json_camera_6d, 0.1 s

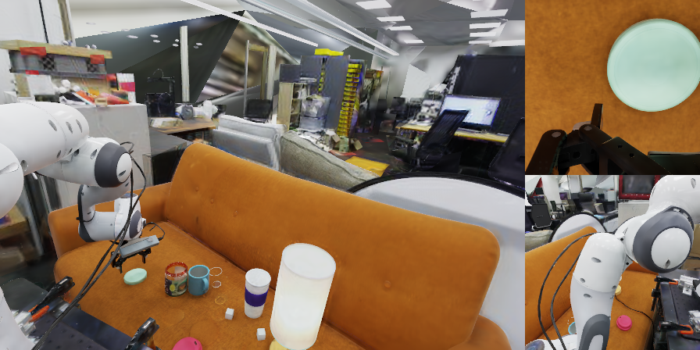R -545 388 1086, -11 92 37, -71 19 -68, 87. Camera 820, 7 -94 -34
{"arm": {"position": [-0.545, 0.388, 1.086], "rotation": [0.696, 0.339, -0.633, -0.710, 0.191, -0.678], "gripper": 0.087}}

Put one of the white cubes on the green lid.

{"arm": {"position": [-0.514, 0.344, 1.062], "rotation": [0.519, 0.377, -0.767, -0.849, 0.120, -0.515], "gripper": 0.088}}
